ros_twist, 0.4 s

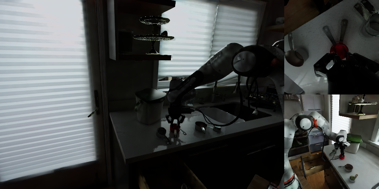R 606 -116 36, -5 -6 -100, 66 75 -8, 33. Camera 54 616 537, 76 -59 -29, -61 -80 2

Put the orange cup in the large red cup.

twist: {linear: {x: 0.000, y: 0.000, z: 0.001}, angular: {x: 0.00, y: 0.01, z: 0.00}}
gripper: {position: 0.049}
